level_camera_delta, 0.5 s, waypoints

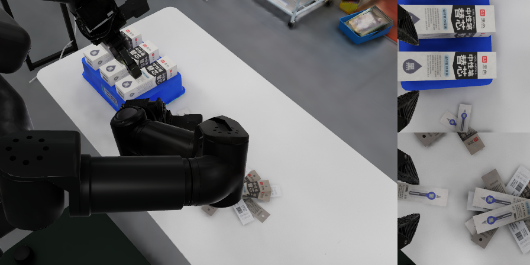R -76 1000 618, 19 98 -2, -8 -1 -100, 45. L -195 905 896, 20 97 15, 62 0 -78, 70. Camera 1064, 0 80 60, 100 -1 0

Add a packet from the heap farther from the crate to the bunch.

R645458454501469497501 L500500500500500500499
